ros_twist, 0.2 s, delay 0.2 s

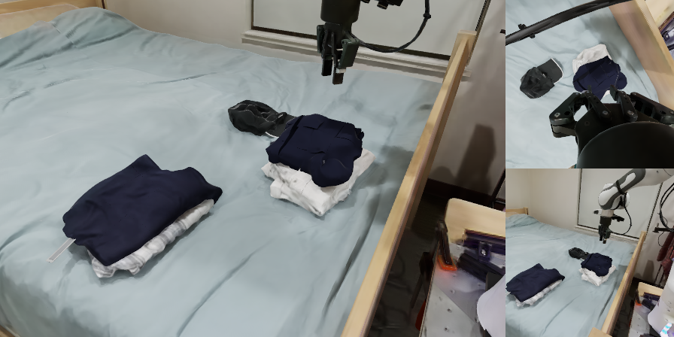R 436 -282 253, 0 -1 -100, -73 69 -1, 47. Camera 202 489 534, 41 -72 -56, -87 -49 0

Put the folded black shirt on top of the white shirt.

twist: {linear: {x: -0.001, y: -0.001, z: -0.004}, angular: {x: 0.01, y: -0.01, z: -0.01}}
gripper: {position: 0.088}
